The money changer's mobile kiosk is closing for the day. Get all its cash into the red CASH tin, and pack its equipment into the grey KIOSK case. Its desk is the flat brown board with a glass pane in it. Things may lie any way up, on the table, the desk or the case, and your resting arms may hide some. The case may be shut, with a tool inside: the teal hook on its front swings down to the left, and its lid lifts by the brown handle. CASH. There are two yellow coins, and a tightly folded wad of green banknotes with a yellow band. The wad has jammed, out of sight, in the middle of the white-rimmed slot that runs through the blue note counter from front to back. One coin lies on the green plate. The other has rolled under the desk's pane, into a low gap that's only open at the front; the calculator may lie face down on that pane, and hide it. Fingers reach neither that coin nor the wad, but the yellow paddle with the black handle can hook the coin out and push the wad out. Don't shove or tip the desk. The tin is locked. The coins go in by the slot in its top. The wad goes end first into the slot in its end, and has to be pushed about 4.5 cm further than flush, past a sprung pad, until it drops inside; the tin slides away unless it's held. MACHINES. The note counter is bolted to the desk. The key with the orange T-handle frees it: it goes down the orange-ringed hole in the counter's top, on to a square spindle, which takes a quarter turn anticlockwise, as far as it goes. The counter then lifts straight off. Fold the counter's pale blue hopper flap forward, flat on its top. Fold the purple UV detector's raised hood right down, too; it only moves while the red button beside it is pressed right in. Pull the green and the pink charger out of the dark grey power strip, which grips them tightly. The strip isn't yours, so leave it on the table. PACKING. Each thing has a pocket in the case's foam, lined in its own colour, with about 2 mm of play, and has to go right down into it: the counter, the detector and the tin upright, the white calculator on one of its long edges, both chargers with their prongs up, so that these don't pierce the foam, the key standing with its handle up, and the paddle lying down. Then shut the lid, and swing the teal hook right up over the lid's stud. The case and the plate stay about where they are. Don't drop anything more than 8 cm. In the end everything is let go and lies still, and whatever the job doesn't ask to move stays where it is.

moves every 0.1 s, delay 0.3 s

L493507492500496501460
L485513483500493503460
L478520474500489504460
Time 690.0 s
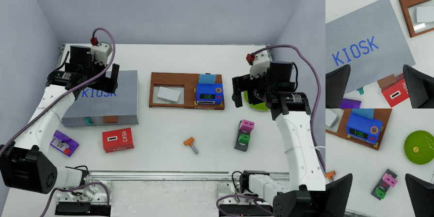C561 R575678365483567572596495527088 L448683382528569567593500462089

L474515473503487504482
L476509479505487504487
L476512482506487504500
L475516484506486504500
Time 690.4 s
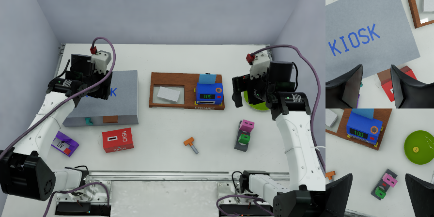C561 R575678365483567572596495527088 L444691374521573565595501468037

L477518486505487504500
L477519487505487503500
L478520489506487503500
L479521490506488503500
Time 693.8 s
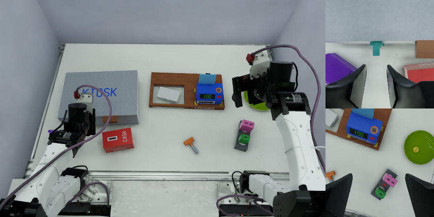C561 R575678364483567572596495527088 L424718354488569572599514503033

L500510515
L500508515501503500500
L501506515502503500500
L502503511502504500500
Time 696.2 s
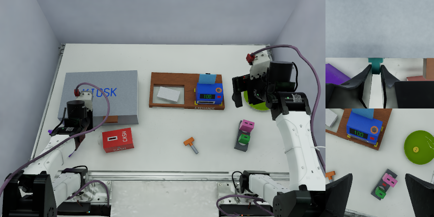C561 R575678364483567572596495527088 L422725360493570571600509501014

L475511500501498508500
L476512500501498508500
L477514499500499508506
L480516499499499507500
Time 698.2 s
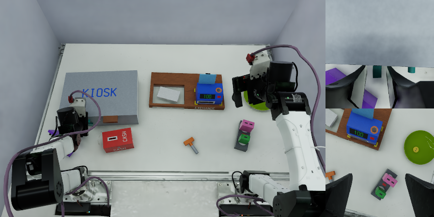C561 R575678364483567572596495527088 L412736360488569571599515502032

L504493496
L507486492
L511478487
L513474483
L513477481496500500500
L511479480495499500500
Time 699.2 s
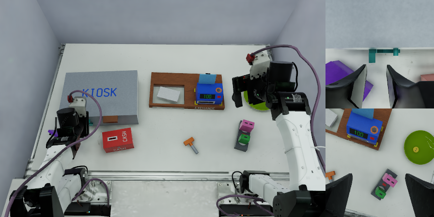C561 R575678364483567572596495527088 L417725356490566575599514502032

L499497498
L500495500
L500494502
L500496502
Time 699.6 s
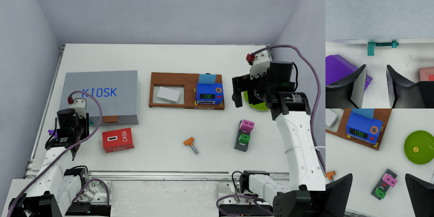C561 R575678364483567572596495527088 L417726354489569572599514502032

hold
hold
hold
hold
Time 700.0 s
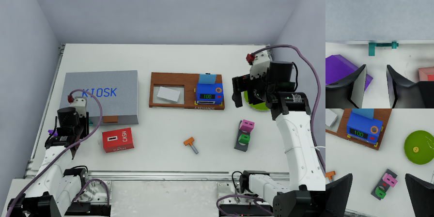C561 R575678364483567572596495527088 L417724354488568572599515502032

hold
R496505512500494501460 L504493487500503504512
R491511523500488501460 L508486475500507507512
R490511524501487501460 L507487473499507507509
R487510533503484502460 L507487471498509511500
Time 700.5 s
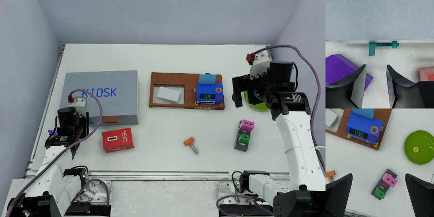C561 R575678365483567572596495528077 L417725354488569571599515502035

R486508538505481503460 L507493468494511514500
R487501536507482503470 L508497470493511514500
R485502540507480503491 L507496479495511516500
R483500543508478503500 L504499487495510518500
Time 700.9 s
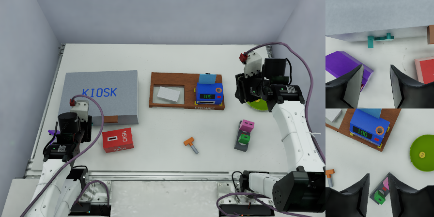C561 R572686371473571565592498540008 L421718347490565575597522493044

R484497538508481503500 L503502492495509516500
R484501540507480504500 L503500496497509517500
R483503539507478504500 L503497499499510518500
R485500536507480504500 L503496500500509516500
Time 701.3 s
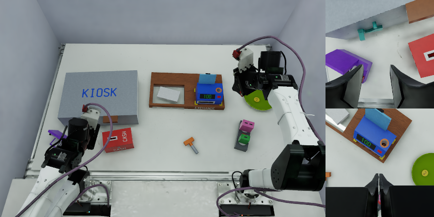C561 R569690382460570560583500556000 L426717342494566575591534477044

R484504537506479504500 L505496500500510516500
R482505536506478504500 L504495501500510517500
R484502532505480504500 L504495501500509516500
R483508530503479505500 L506495501500511517500
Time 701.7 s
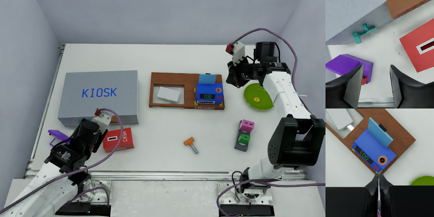C561 R565694392449568553573501569000 L429717342494566575583545467044

R481511528501478505500 L505495502501511517500
R482508523501480505500 L504495502501510516500
R481511524500479505500 L506495502501511517500
R481512521499478505500 L508493503501513519500
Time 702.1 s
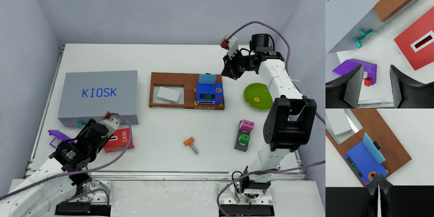C561 R562697405440565546559498581000 L433716341495565575571555457044

R483506515500482505500 L512492504501516520500
R486505502498487505500 L513492504502517522500
R488502488496492504500 L513493505502517522500
R489495489498495504500 L515492505503517522500
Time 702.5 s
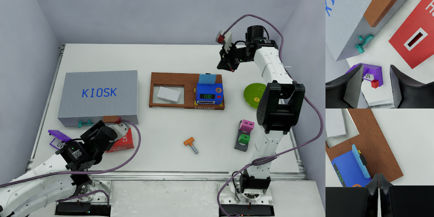C561 R560701417432564537545496589000 L437716341496565576554565447044

R490494493499496504500 L515496517503517521500
R490495494499496504500 L515500527504516519500
R491495495499497504500 L512500527504513514500
R493495497499498503500 L509503527503510510500
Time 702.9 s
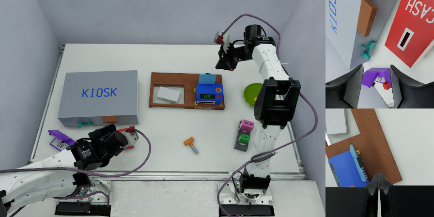C561 R559703415430564533541498591000 L443716341497565576528573438044

R495497499 L508506522503509507500
R498498500 L506510520502508506500
L506512516501507505500
L504511514500506504500
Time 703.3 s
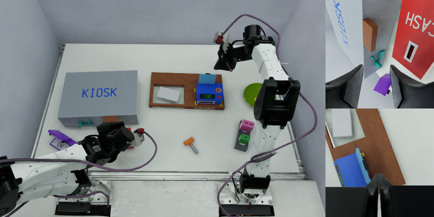C561 R557701414427562530539500592000 L446716349496563577513577438044

L504509512500505503500
L502508509500505502500
L501510505500504502500
L499512503500503501500
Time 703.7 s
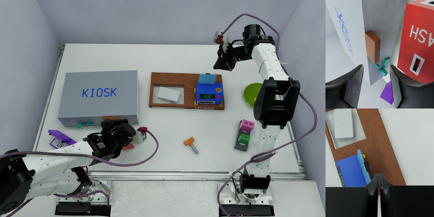C561 R557701414427561530538500592000 L447718354496563578506578438044

L498515501
L497513501
L497509500
L497506500
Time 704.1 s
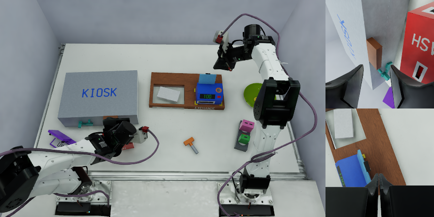C561 R557701414427561530538500592000 L449720355498562578503578438044

L496506499
L495506499
L495506498
L496505498
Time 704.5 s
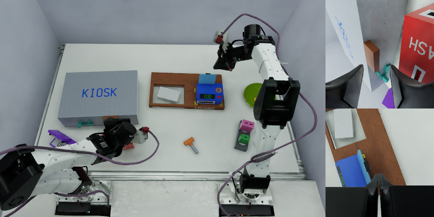C561 R557701414427561530538500592000 L449721355498562579503579438044

L499503499
hold
hold
hold
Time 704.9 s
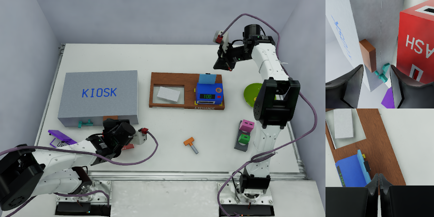C561 R557701414427561530538500592000 L448723355498563578502578437044

hold
hold
L498499505
L498499510
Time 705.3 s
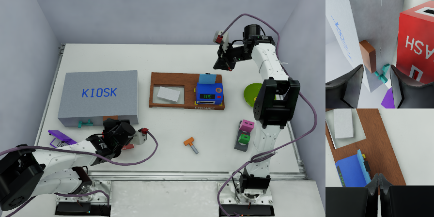C561 R557701414427561530538501592000 L448723355498562578502578438044

L498499515
L501499517
L503498518
L505495520
L507493517501503499500
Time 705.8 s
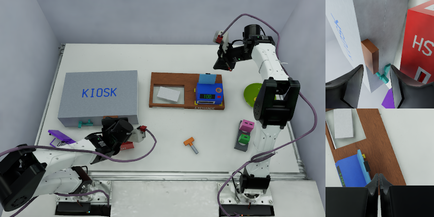C561 R557701414427562530538501592000 L446723358496563578503578437044

L509492513502503499500
L510486510503503499500
L509482508503502499500
L508474509504501499500
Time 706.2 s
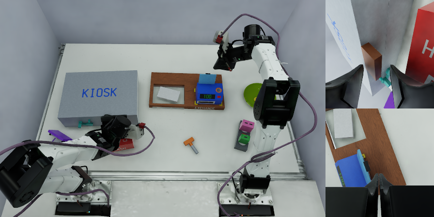C561 R557701414427562530539501592000 L445724361496564577502577436044

L507468508504501499500
L504460509504500500500
L504449513507500500500
L504437521510499499500
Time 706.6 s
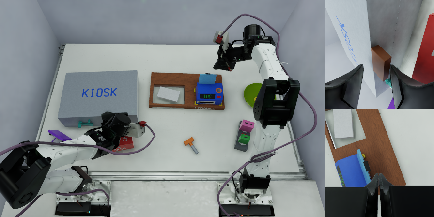C561 R557701414427562530539501592000 L446721362498563578501578437044

L503428527513499499500
L503423533516499499500
L503432531516499499500
L503427535519498498500
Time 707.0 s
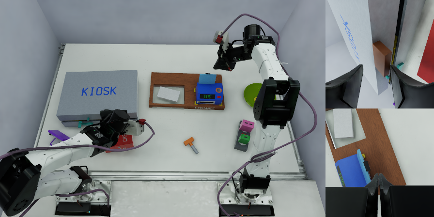C561 R557701414427562530539501592000 L446714362498565576500576435045

L504435532519498498500
L504428538520498497500
L504424543521498497500
L504431539520498497500
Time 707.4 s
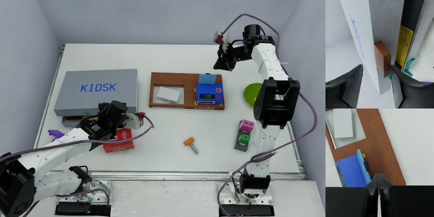C561 R557701414427562530539501592000 L445705366498564577498577436045

L504430544520498497500
L504430546520499497500
L505437541518499497500
L506435545518500497500
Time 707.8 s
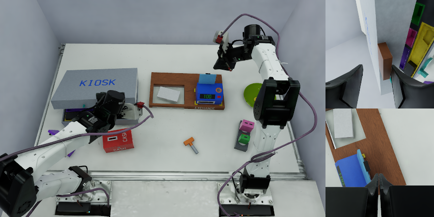C561 R557701414427562530539501592000 L445696372497560580498580440045

L506435549517501497500
L507442543515501496500
L507441547515501496500
L507443549514502496500
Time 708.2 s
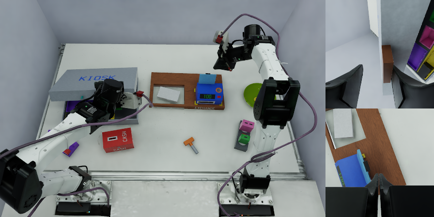C561 R557701414427562530539501592000 L444688381495556583499583444045

L507443557513502496500
L506447560512502496500
L507457549511503497500
L507464547510503497500
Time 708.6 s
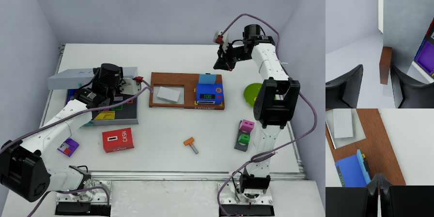C561 R557701414427562530539500592000 L444678391494553584500585447045

L507467548509504497500
L507470543508503497500
L507473547507504497500
L507477548507504497500
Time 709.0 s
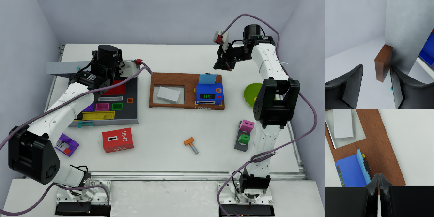C561 R557701414427562530539500592000 L443671403493550586500586449045

L508479542506504497500
L508482544506504497500
L507484546505504497500
L507486547505504497500
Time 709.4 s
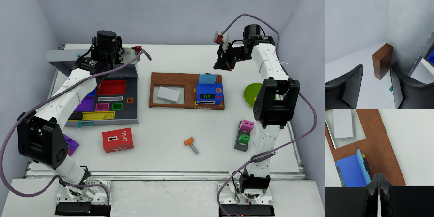C561 R557701414427562530539500592000 L443667415493549587501587451045

L508489545505504498500
L508491539505504498500
L508493536504504498500
L508494535504504498500
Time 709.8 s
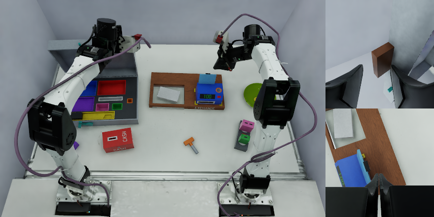C561 R557701414427562530539500592000 L443666427494548587501588452045

L508495534503504498500
L508495531503504498500
L508494528503504498500
L508493519503504498500
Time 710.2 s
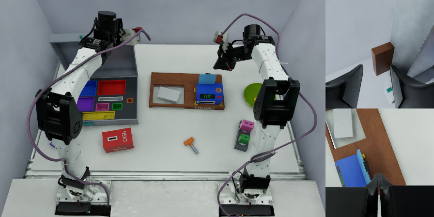C561 R557701414427562530539500592000 L443667436494547588501588453045

L508492512503503498500
L508485496502503498500
L508477483502502499500
L508471472502502499500
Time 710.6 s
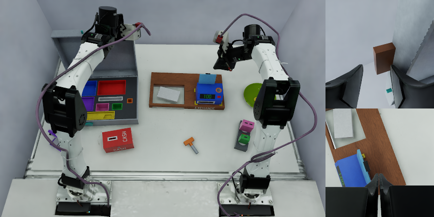C561 R557701414427562530539500592000 L443668442495547588501588453045

L507464462
L507466468503502499500
L508475479503501499500
L506489490
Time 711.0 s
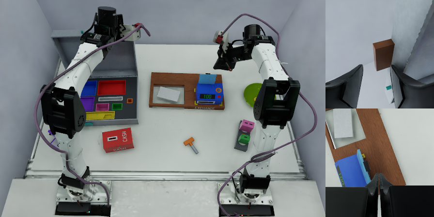C561 R557701414427562530539500592000 L443665437496547588501588453045

L505501495
L505502496
L505501496
L505501496
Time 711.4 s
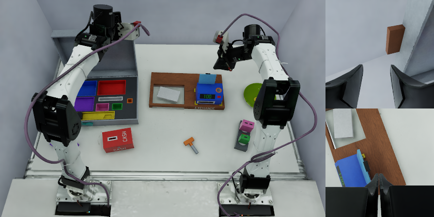C561 R557701414427562530539500592000 L443658433497544590501590456045

L503500497
L501499498
L499498499
L499498499
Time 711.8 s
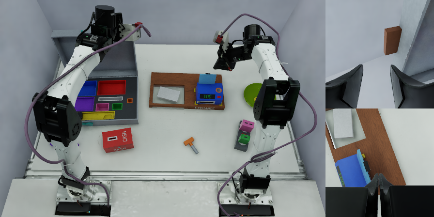C561 R557701414427562530539500592000 L445659432497545589500589455045

L499497500
L500497500
L500497500
L500497500
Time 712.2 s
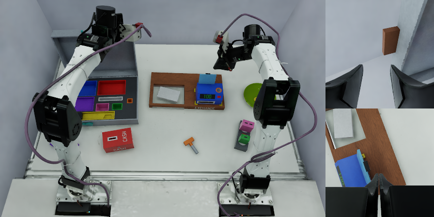C561 R557701414427562530539500592000 L445659432497545589501589455045

L500497500
L500497500
L500497500
R500506500 L500497500
R500512500 L500497500
R500520500 L500497500
R500528499 L500497500
R500529498 L500497500
R501527500 L500497500
R500518494 L500498500
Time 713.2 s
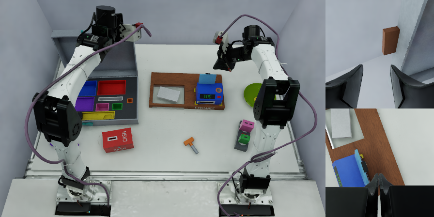C561 R557705414427562531539500592000 L445659432497545589501589455045

R500510488 L500498500
R500503479 L500498500
R500493474 L500498500
R500485471503500500500 L500498500
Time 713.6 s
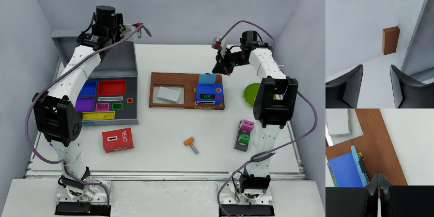C561 R557711414427562530539501592000 L445659432497545589501589455045

R499483471504500500500
R499491472504500500500
R499500472
R499508476
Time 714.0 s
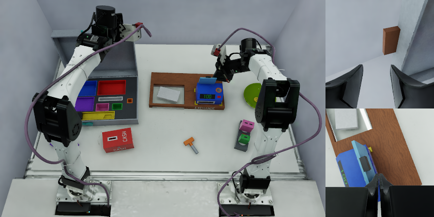C561 R557712406427562529539502592000 L445659432497545589501589455045

R499511480
R499511486
R500510490
R500507494
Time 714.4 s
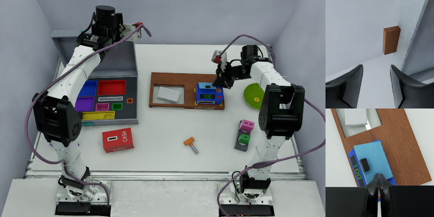C561 R556715399427562529539502592000 L445659432497545589501589455045

R500508494
R500507493
R501507492
R501507491
